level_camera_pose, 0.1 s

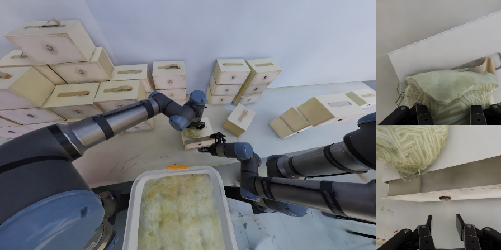R 124 709 212, -49 83 25, 87 46 19, 42. L 58 641 329, 0 100 0, 99 0 -12, 50. Camera 785, 4 87 49, 100 -4 0
R531677303451583525587546519042 L514660332500600500599500488050

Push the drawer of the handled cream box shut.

R531678305451583525587546519042 L515660332500600500599500488010
